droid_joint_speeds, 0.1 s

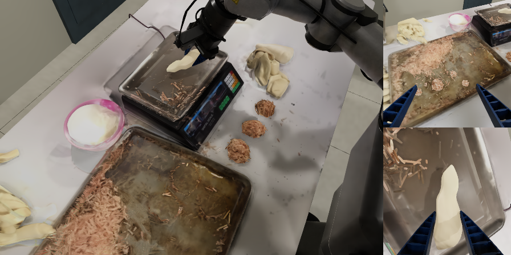R joints -92 -56 57 -60 97 -80 49, 591 -229 143, 39 12 -92, 86 -39 31, 41. L joints 44 59 90 -122 -56 -81 -68, 243 414 269, 75 -31 -58, -37 -93 1, 101. Camera 288 341 770, 24 -46 -86, -87 -48 2

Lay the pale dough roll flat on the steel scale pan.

[-0.20, -0.07, 0.60, 0.01, -0.44, 0.31, 0.05, 0.61, 0.00, 0.00, 0.00, 0.00, 0.00, 0.00, 0.00, 0.00]
